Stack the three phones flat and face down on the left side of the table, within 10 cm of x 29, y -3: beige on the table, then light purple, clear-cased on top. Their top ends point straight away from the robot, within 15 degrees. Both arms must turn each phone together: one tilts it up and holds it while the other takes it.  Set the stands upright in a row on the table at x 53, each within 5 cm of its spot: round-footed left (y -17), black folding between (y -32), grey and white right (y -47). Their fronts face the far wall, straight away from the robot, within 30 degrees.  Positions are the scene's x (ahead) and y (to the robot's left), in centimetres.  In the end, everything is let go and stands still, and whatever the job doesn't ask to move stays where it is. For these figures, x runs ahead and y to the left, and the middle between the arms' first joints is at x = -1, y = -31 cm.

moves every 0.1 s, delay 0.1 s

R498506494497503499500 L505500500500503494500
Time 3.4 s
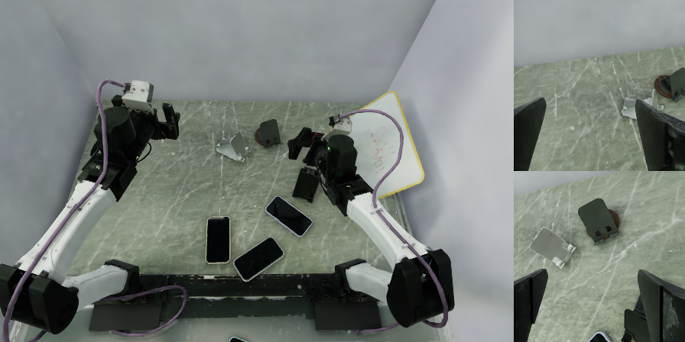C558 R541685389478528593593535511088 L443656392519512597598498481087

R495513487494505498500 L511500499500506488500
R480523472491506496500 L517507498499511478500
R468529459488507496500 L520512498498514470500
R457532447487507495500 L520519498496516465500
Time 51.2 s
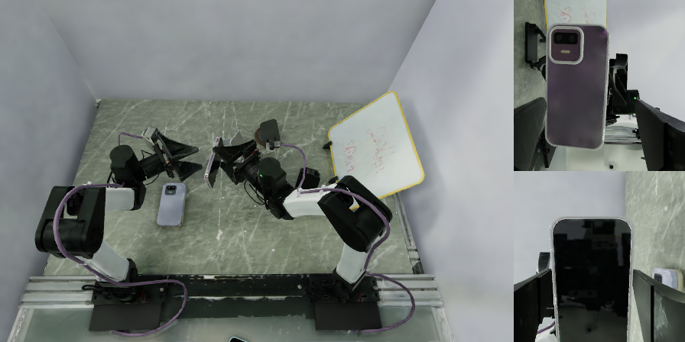C558 R477694382437507578511599499076 L464689378585500553500400500087

R491482505500501512490
R492482503502501510490
R492484502503500509490
R492485501503499508490
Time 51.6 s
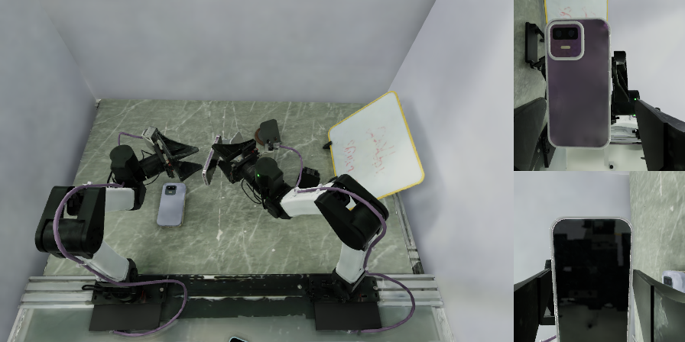C558 R477693383439507579507600497076 L464689378585500553500400500087

R492485501503499508490
R493486501503499507490
R495488500503499506490
R498491500502499504490
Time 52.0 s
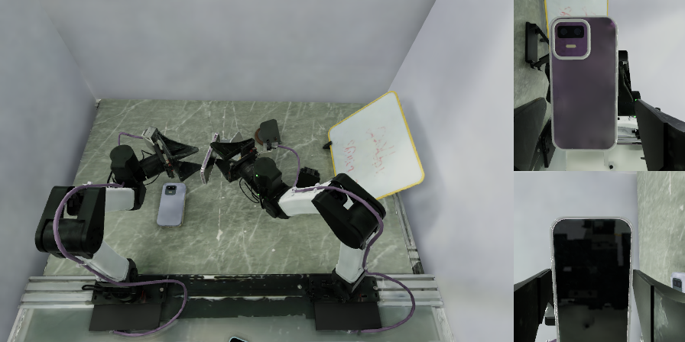C558 R475691384438502579502600499076 L464689378585500553500400500087

R500495500
hold
hold
R500502500
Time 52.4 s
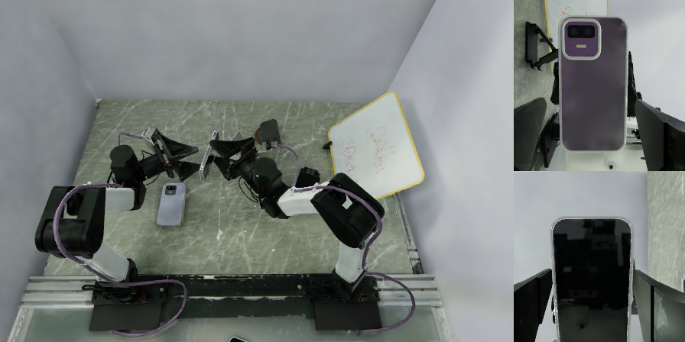C558 R474689384438499578499600500076 L464689378585500553500400500087

R501502500
R501502500
R501502500
R501502500
R501502500
R500502500
R500502500
R500501500 L503500498500501500500
R500500501500500500490 L507500497500502500500
L513500492500505500500
L518500489500506500500
L517500490500506500500
L514500492500505500500
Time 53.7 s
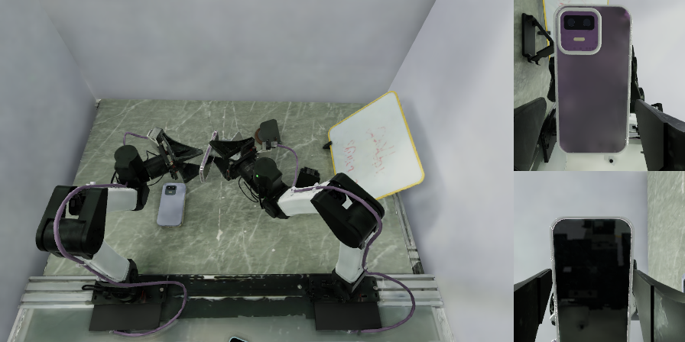C558 R474689384438499578499600500076 L469689375588500548500400500087

L507499496500502501500
L503498499
hold
L500497501
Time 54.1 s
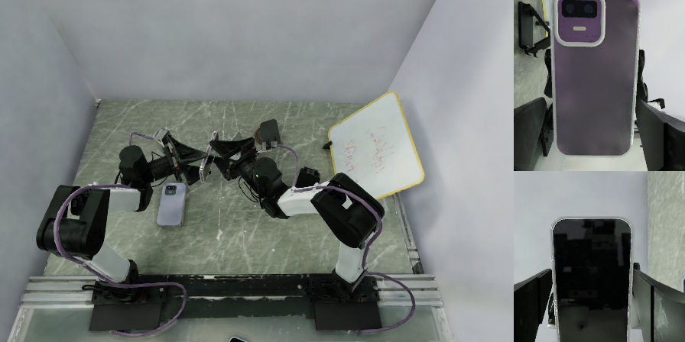C558 R474689384438499578499600500076 L471689374589501546501400502087

L500497501502499501473
L500497502502499501473
L500497502502499501480
R500498500 L500498501502500501485
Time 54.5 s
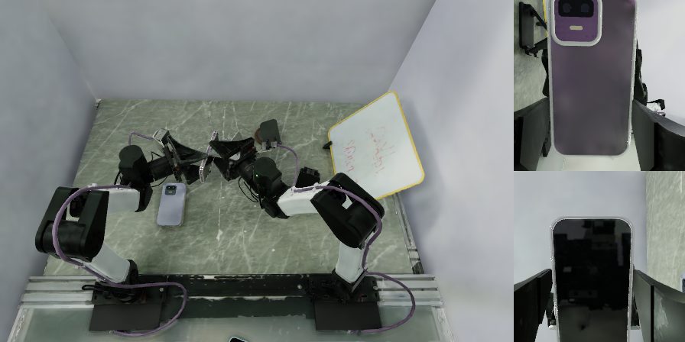C558 R474689384438500578499600499076 L471689374588502547501400502076

R500498500 L500498501502500501485
L500498501502500501485
R500498501 L500498501
L500499502
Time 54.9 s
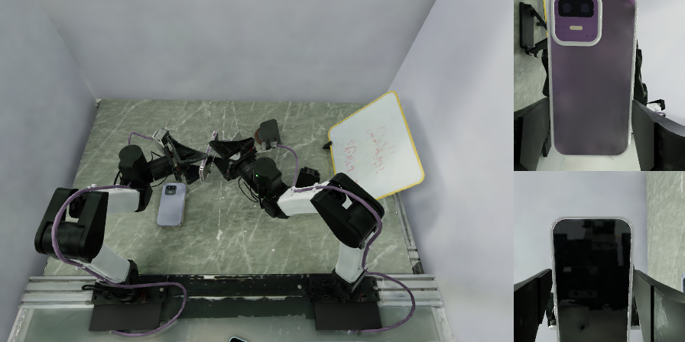C558 R474689384438500578499600499076 L471689374588502547501400502076

L500499501
hold
hold
hold
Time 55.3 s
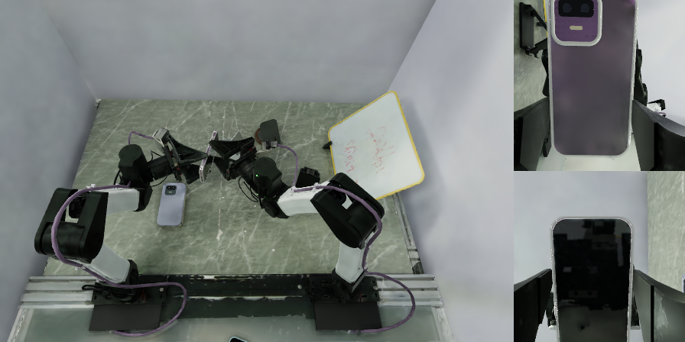C558 R474689384438500578499600499076 L471689374588502547502400501076

R500500500500500500514
R500500500500500500512
R500500500500500500511
R501504499
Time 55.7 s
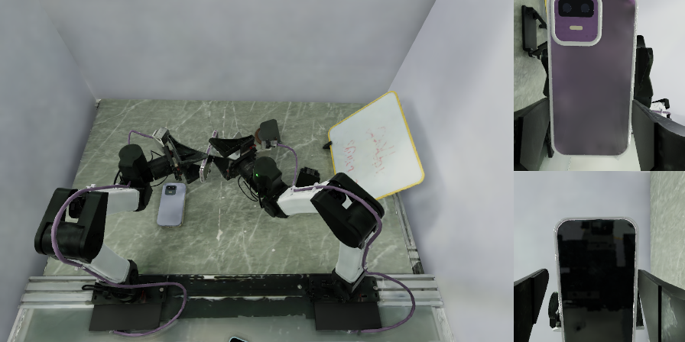C558 R474688384438498578498600501087 L471689374588502547503400498076

R501504499 L500498500497500498490
R501504499 L500498500497500498490
R501504499 L500498500497500498490
R505507497499499497500 L497502500497500500490
R508510495499498495500 L493505500497501501490
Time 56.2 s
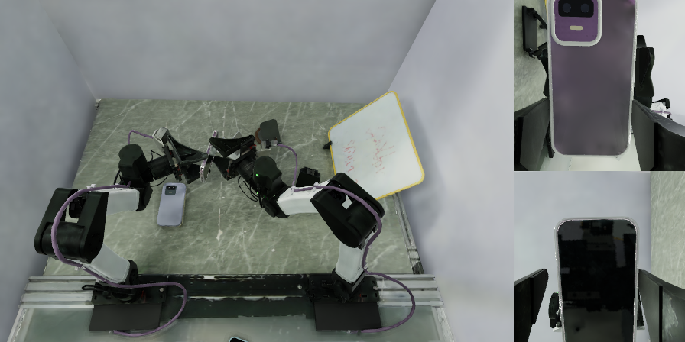C558 R474688384438498578498600501087 L471689374588502547503400499076

R516517494500495487500 L488510501497499506490
R523523494501493479500 L485515500497498511490
R532529502503492469500 L481518499499496517490
R535532508505490462500 L481517496502495521490
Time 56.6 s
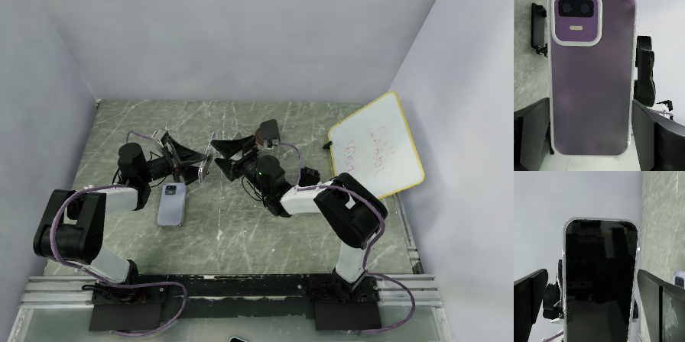C558 R479689385435502576507600504087 L469693374587510548510401504076

R537542514504489456500 L481517493506495525490
R537548519503487454500 L480520491507495529490
R539546523504487453500 L475526489507494532490
R542543523504487454500 L472529489507494534490
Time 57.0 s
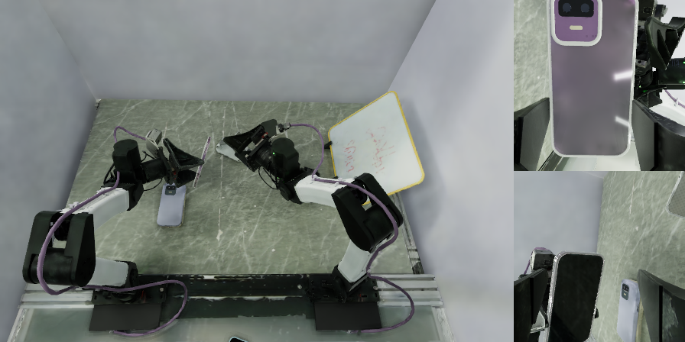C558 R490695394435519574541590513087 L464696372580527553533405498076

R544546524503487453500 L468530488507493536490
R546551524502487453500 L466529489507492537490
R547557525500488452500 L465527489508492537490
R549560523499489452500 L465525490509492537490
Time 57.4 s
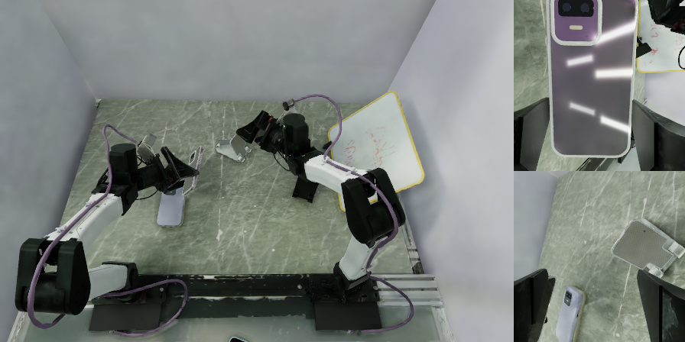C558 R503698408441534573570567526087 L456703369563547562561421497076

R549557522499489452500 L465526489508492537490
R549552522499489453500 L466529487507492537490
R547546522500491454500 L466532485505491537490
R545543520500492456500 L466532486505490537490
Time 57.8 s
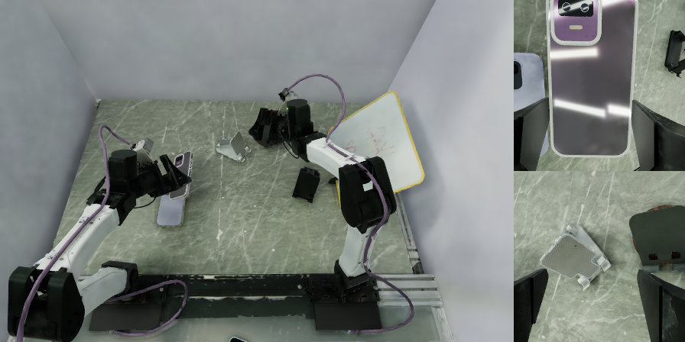C558 R514707419452550572587534535087 L448708365541558571584446496076

R536540515499494462500 L468528488505490535490
R528537513498495467500 L469524490506490534490
R519533508496497477500 L474521492505492530490
R511529504495498485500 L478518493504493527490
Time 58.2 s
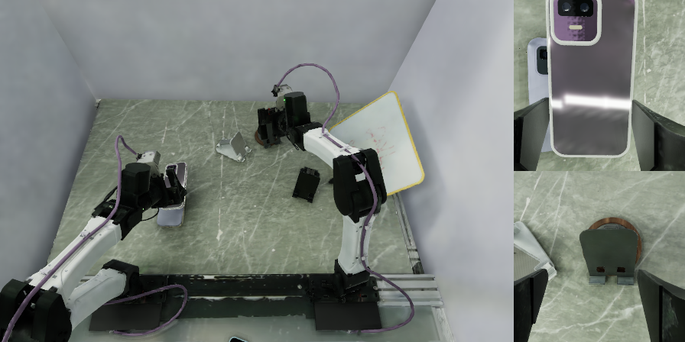C558 R520713427464557573591506540087 L443715361519563575596473498076

R507524496494499490500 L484521495500495521490
R506520493493499493500 L488524495497497516490
R507517491493499494500 L490525496494498512490
R507516492493500495500 L491525496493498509490
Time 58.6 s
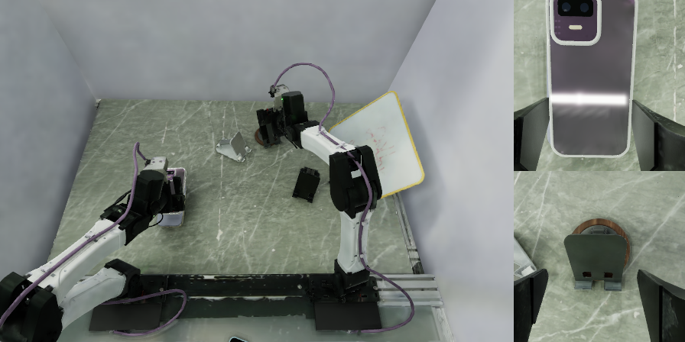C558 R521714429466559573591502541087 L441720359508567574599488499076

R506517490493500495500 L493517498496499506490
R505518490493500495500 L494511499498499505490
R505517491493500496500 L495507499500499504490
R505513493495500497500 L495506499500499504490
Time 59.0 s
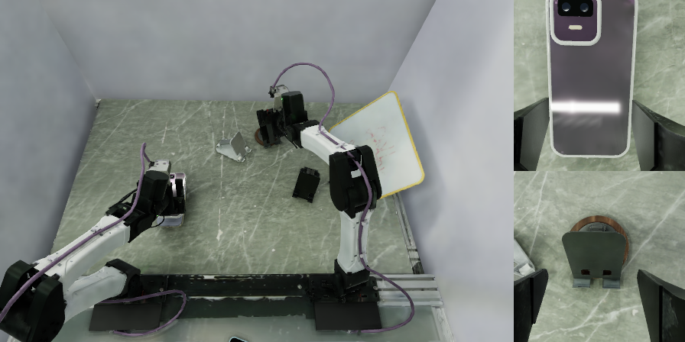C558 R522717428467562572591501541087 L441722359506569572600491500076

R503508495497500498500 L495506499500499503490
R501501498 L495506500500499503490
L495506500
R500498500 L497503501
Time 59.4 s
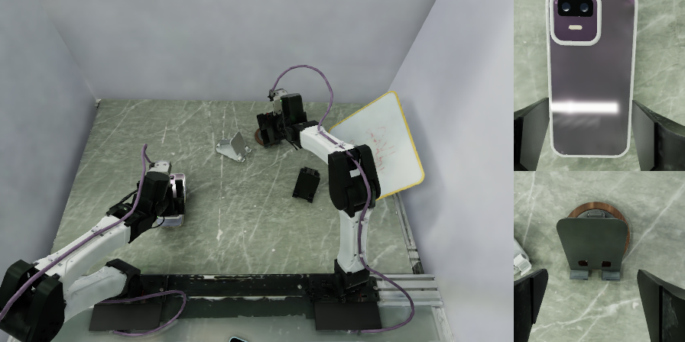C558 R523719426469565569591500541087 L440724358504570571600493500076

R499497501 L498500502
R499498500 L500498503
R500498501 L501498503
R500498501
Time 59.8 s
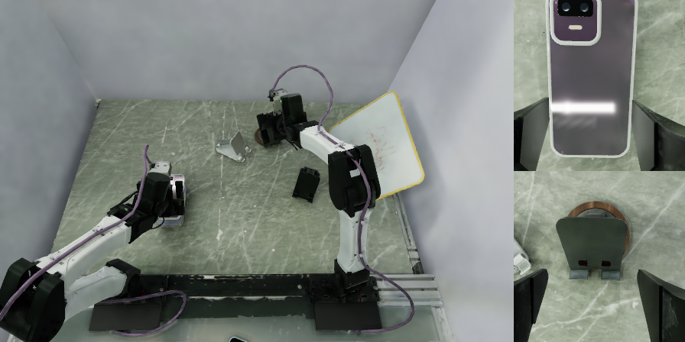C558 R523719426469565569591500541087 L440724358504570572600494501076

R500498501
R499498500
R499498500
R498500504 L499502499498500500490
R497502507 L499504499
R494508514 L499509498496500502490
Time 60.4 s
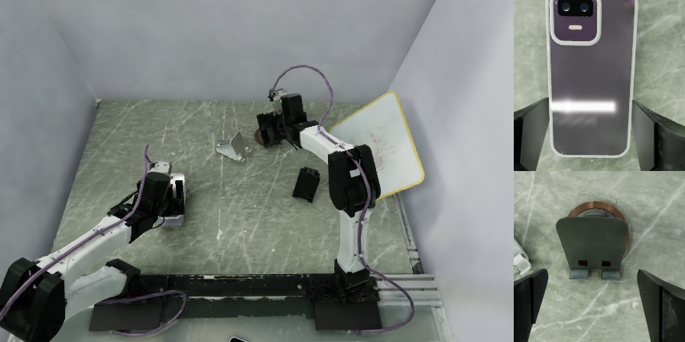C558 R523719426469565569591500541087 L440724359503570571600494501076

R491514522 L499513496495501502490
R489519525 L499516496494501503490
R489521524 L498515496494500503490
R491516518 L499513496495500502490
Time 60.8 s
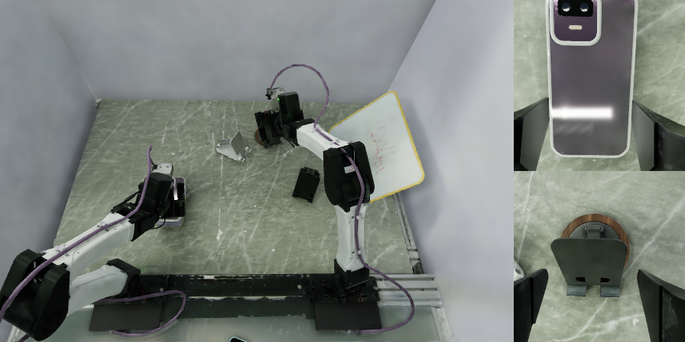C558 R521724432469565569591500541087 L439729358502574567600497501076

R492509514 L499510496495500502490
R494503509 L499506497497500501490
R495500506 L499505498
R496500504 L499503498
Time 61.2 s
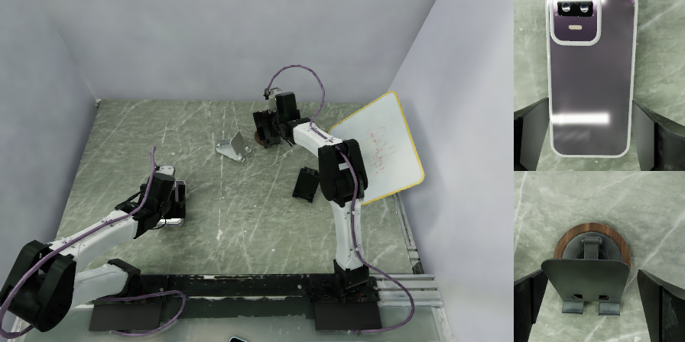C558 R520726435469565570591500541087 L439731357500576565600499501076

R496501503 L499503497
R496501503 L499503497
R496501503 L499503497
R496501503500500501464 L499503497
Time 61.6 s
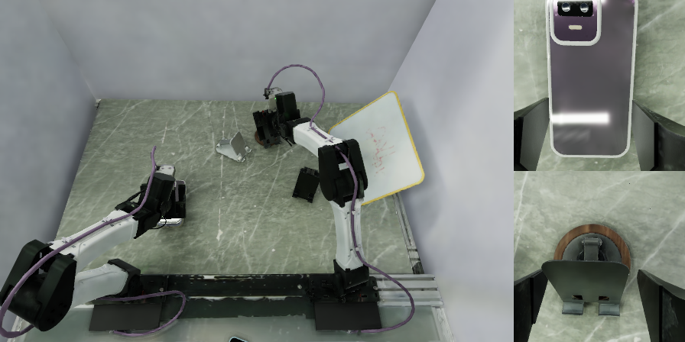C558 R520726435469565570591500541087 L439731357500576565600499501076

R496502502500500501464 L500503496
R497501501500499500474 L500503497
R500503500500500500483 L500503497
R500502499500500500483 L500503497
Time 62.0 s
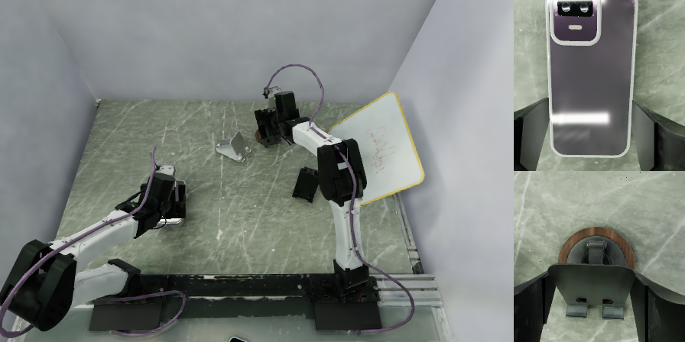C558 R519726436468564570591501541068 L439731357500576565600499501076

R499502499500500500483 L500503497
L500503497498500500514
L500502497498500500512
L500502497498500500511
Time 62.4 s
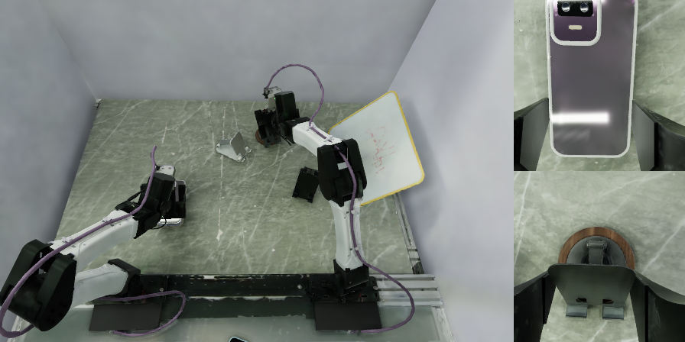C558 R519726436468564570591501541068 L439731357500576565600499501086

L500501497
L500501498
L500501498
L500501497
R500498497498499499490 L500501498
R500495494497497499490 L499501498
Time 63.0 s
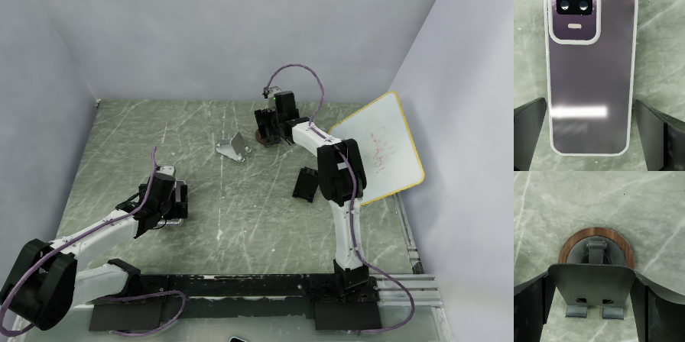C558 R519726436468564570591500541068 L439732357500577564600499500086

R497483489497491499490 L500497500501500500500
R494471484496484499490 L501492502503500499500
R492461474497474499490 L503483504506500497500
R489451466499465500490 L504474506510501495500
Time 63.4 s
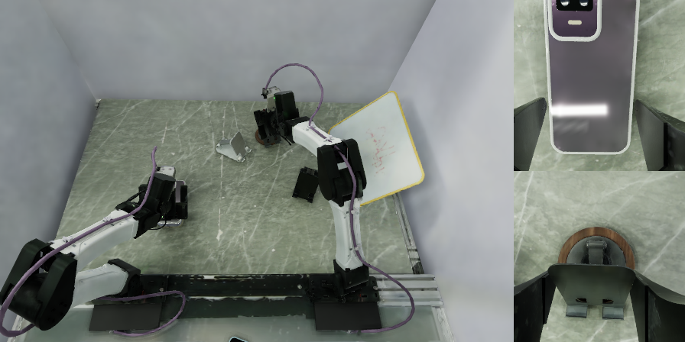C558 R518726434465566566588499548068 L439731356501577564600499500086

R489448457501460502490 L510466510509504493500
R489444451504457504490 L516463514506508492500
R492448447505457505490 L528465525498514492495
R494458442504457504490 L538464537492519492495
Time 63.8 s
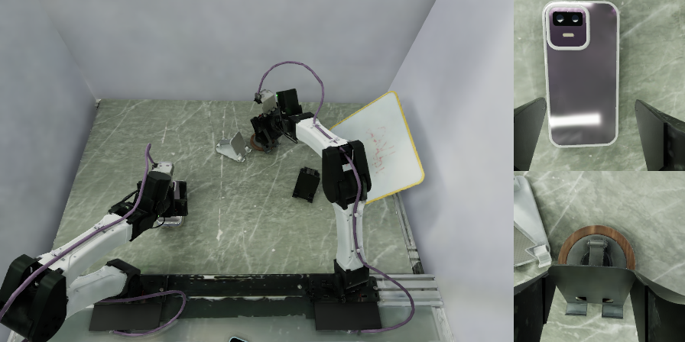C558 R514720423444568548566501576068 L443722359509572568600492495086

R494469438503456504490 L547471548487524492485
R494477434502456504490 L551478551484526491488
R494483431501456504490 L551485548484527490480
R495483431501456505490 L550485547484526488488
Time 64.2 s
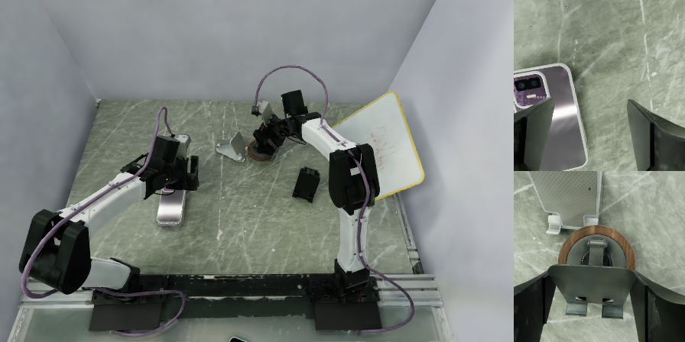C558 R511719409431568524533500594068 L457716377527580553596482478068

R495483433501457505490 L547487544486524487482
R494484434500457506490 L544489541486523486490
R494487441499460507490 L540490537487520487487
R492489447498462507490 L538491536489518487494
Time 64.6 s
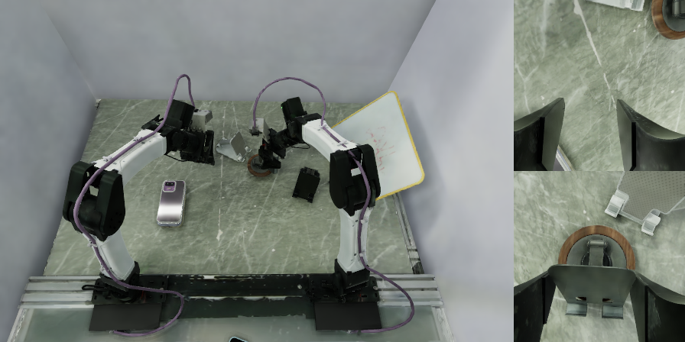C558 R512722395428570499497499600068 L470714394545582536587468464049

R490489463497471508490 L534494532492515488495
R490492475495480507490 L530498527494512490500
R493489479494488507490 L521501517496509493500
R495484483494493507490 L516502511498506495500
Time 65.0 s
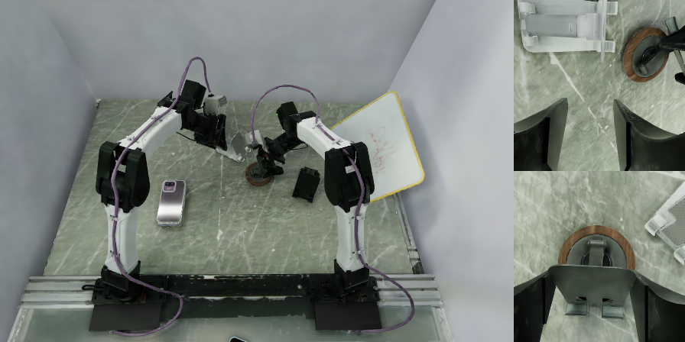C558 R510725390431570484474497597068 L480715407555579526580458458044

R495479484494496507490 L510499502499504496500
R495478485494497507490 L507495500501504497500
R494478485493498507490 L505493501502503497500
R494478485493498507490 L505493501502503497500
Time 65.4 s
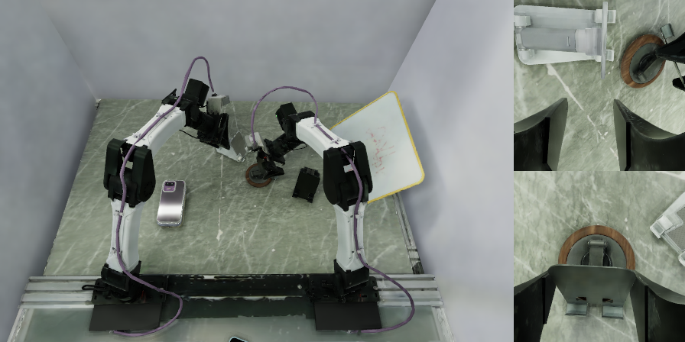C558 R510725390431570482472496596068 L481716407556579524580457458044

R495480486493499507490 L505493501502503497500
R496485486494499506490 L505493501502503497500
R498489488494500504490 L504493502502503498500
R500492491496500502490 L503494502502502498500
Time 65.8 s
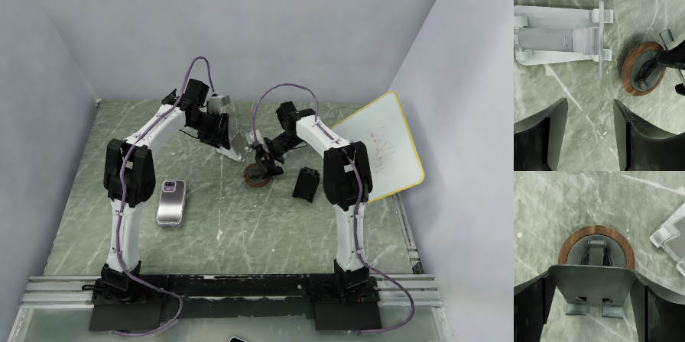C558 R509722387428565478470499596068 L481716407557579523578456457044

R501493495 L502495502
R502495499
R502495501
R501496503
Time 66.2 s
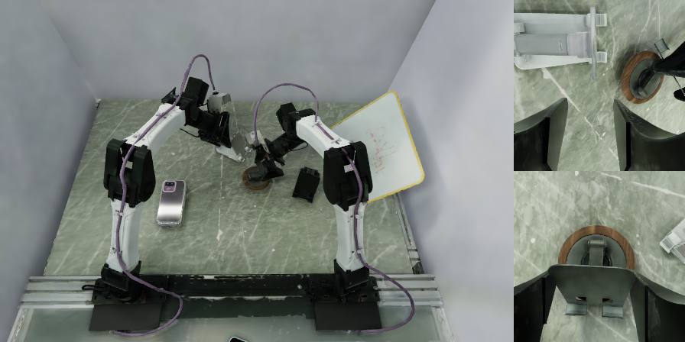C558 R508721385427564476470502595068 L482714407559577524577455455044

R501496503
R501497502
R500498502
hold
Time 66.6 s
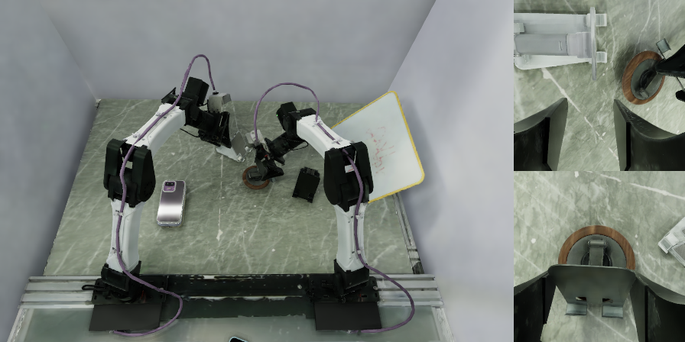C558 R508720385427564477470501595068 L482714407559577524577455455044

R500501502
R501502502
R501502502
R500502501
R500502501
R500502501
R501502501
R501502501
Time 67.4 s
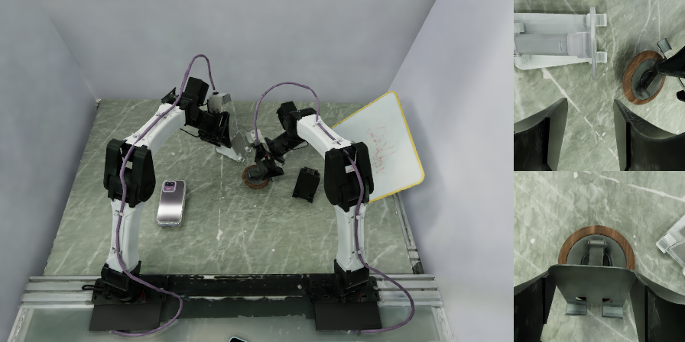C558 R508720386427564477470500595068 L482714407559577524577455455044

R501502500
hold
R500505501
R501509502501500499490
R501517502502500498490
R501524501501500497490
R502530497499500496490
